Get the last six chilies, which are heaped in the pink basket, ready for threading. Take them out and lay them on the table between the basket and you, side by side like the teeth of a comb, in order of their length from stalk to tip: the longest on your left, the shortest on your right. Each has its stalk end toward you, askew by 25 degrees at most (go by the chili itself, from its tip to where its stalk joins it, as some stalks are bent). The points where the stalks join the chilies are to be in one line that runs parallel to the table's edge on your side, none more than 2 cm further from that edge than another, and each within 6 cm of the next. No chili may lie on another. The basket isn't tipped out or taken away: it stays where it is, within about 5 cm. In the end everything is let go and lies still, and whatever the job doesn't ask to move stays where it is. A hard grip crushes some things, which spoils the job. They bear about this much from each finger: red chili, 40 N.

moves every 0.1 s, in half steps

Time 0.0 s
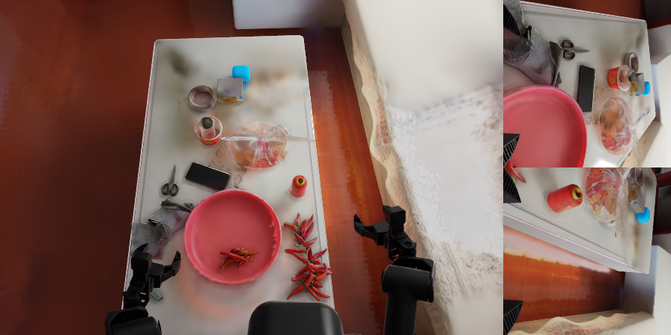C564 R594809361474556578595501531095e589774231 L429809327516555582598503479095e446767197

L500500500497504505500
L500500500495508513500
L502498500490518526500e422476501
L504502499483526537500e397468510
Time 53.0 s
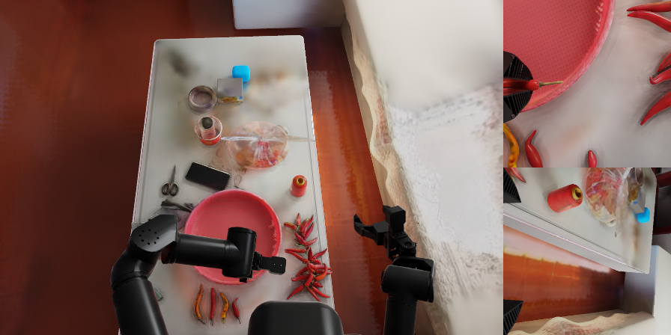C564 R594809361474556578595501531095e589774231 L494840310501600500482500402008e436724299

L505500444500562502500
L504498448500562500500
L502498445500562502500
L502500447500562502500
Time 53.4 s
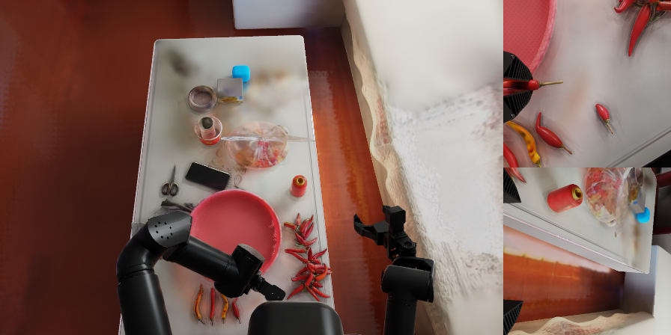C564 R594809361474556578595501531095e589774231 L496840299501600500440501420008e442716303

L504500446500562502500
L499500449500560502500e530482511
L503500449500562502500e525488508
L501500449500560502500
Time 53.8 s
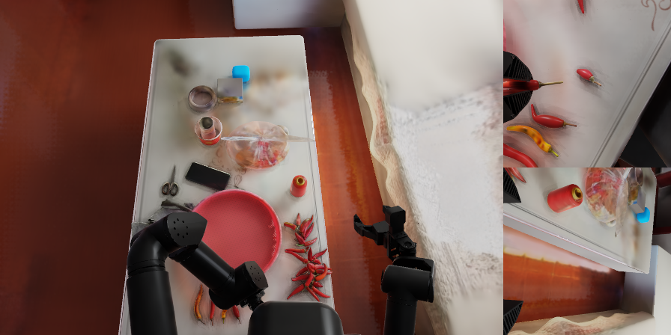C564 R594809361474556578595501531095e589774231 L498840289501600500411501455008e449712305

L504504456500560502500
L500510465500560502500
L497534477500554502500e525520499
L495558487502548502500e512548494
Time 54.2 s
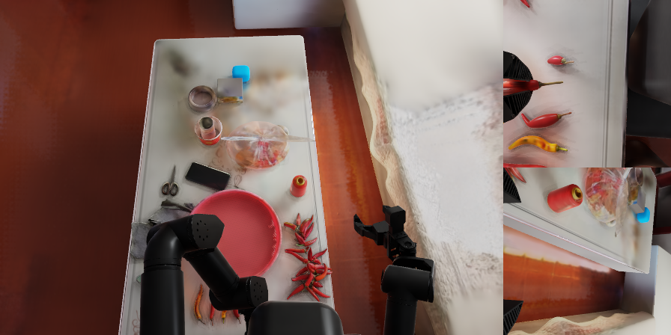C564 R594809361474556578595501531095e589774231 L499844282500600501400500497008e458711306

L494570488500526502500
L497570493498510500500
L500558500e485558484
L498546500e473556484
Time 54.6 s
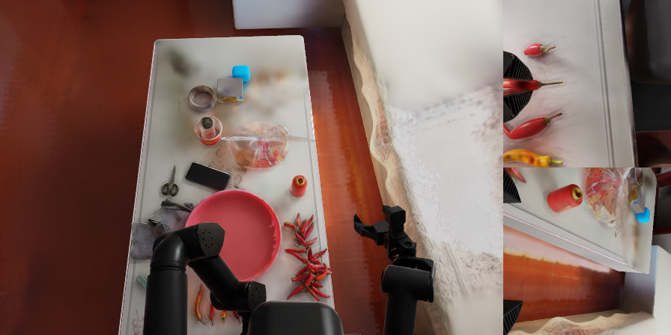C564 R594809361474556578595501531095e589774231 L498857281500600500400500506008e458722304

L501528496
L502516498
L504506501500500500512e481516492
L502502500500500500512e481512494
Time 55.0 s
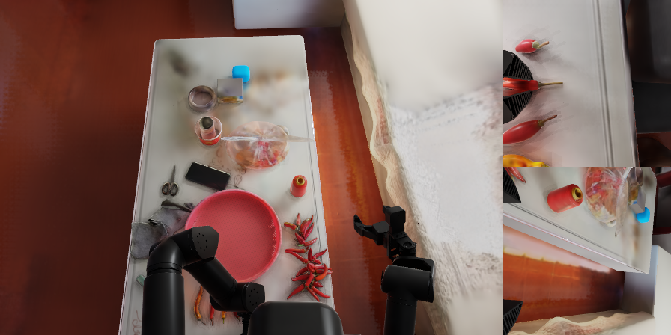C564 R594809361474556578595501531095e589774231 L498860281500600500400500506013e455727302

L502500498500498500509
hold
L504500499
L505500497
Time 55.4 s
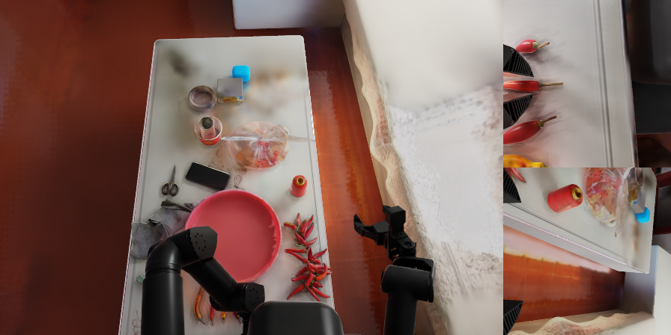C564 R594809361474556578595501531095e589774231 L498860281500600500400500505019e454727302

hold
hold
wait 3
L500478500
L500456500
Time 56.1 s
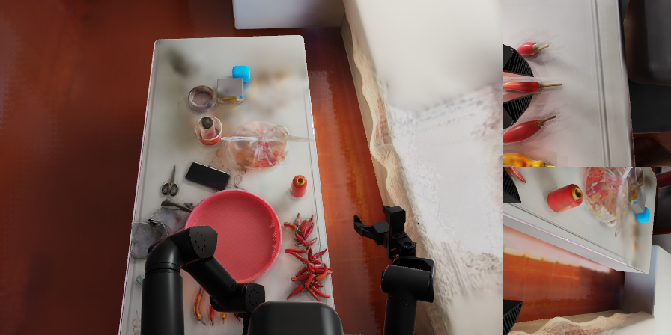C564 R594809361474556578595501531095e589774231 L498857281500600500400500505019e453725302

L496426507e445458506
L492406510e428446502
L469398530500498498540
L446394547501500496540
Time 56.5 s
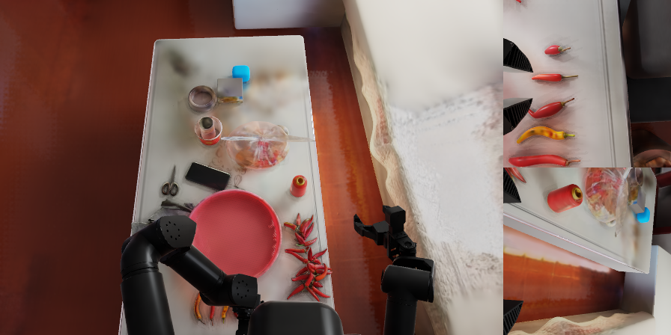C564 R594809361474556578595501531095e589774231 L493838284500600499400500505038e441712303

L416418571502500498540
L403442576502500500540
L395472585502498502536
L394492587502498502524
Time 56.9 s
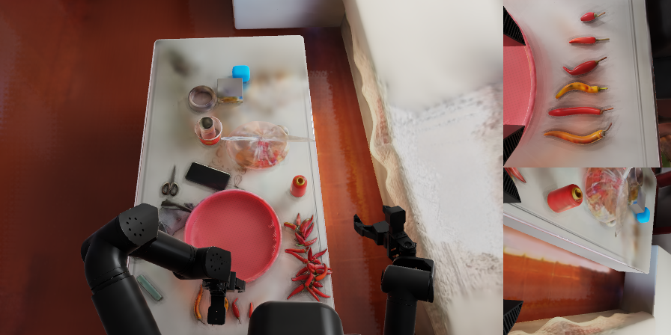C564 R594809361474556578595501531095e589774231 L475829298501600499400501506087e427695299

L398500581503498503512
L404498573
L433498551
L458500533
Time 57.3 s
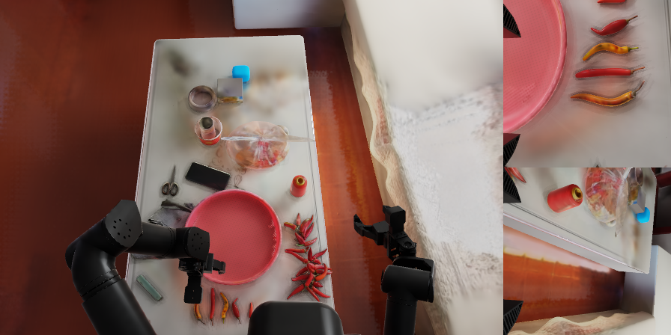C564 R594809361474556578595501531095e589774231 L459829310500600500400500505095e423691296

L483500513e485504493
L490500506e487506493
hold
hold
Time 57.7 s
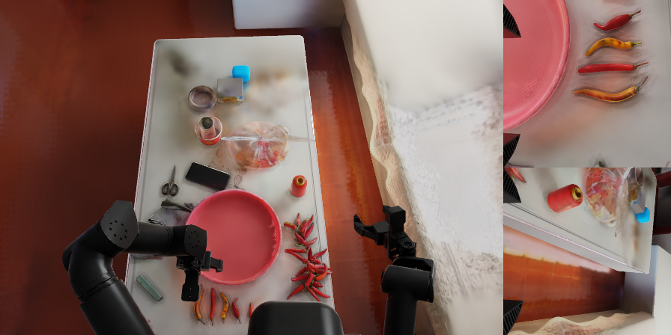C564 R594809361474556578595501531095e589774231 L458829311500600500400500505095e421692295

hold
hold
hold
hold
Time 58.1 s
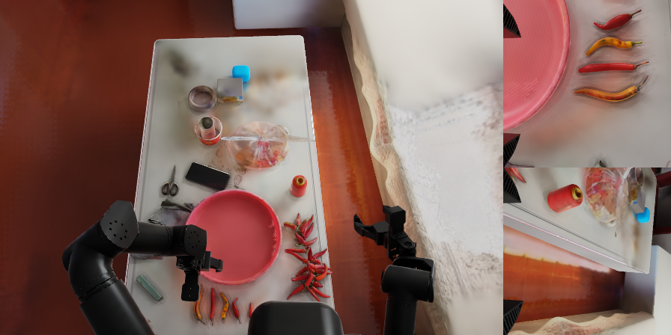C564 R594809361474556578595501531095e589774231 L457829311500600500400500505095e421692295

hold
hold
hold
hold
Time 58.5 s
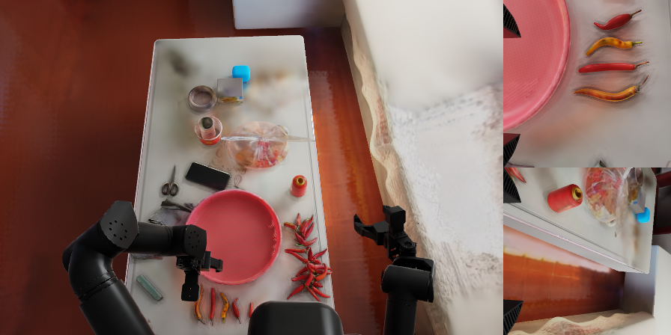C564 R594809361474556578595501531095e589774231 L457829312500600500400500505095e421692295

hold
hold
hold
hold
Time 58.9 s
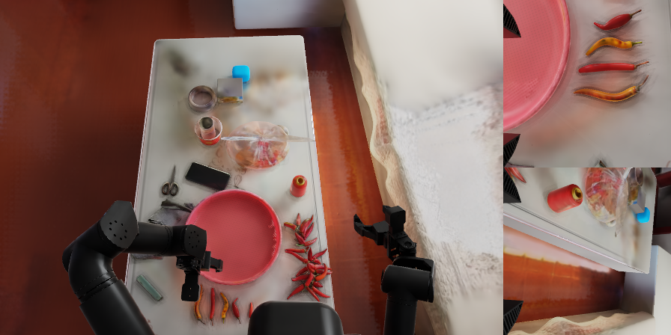C564 R594809361474556578595501531095e589774231 L457829312500600500400500505095e421692295

done
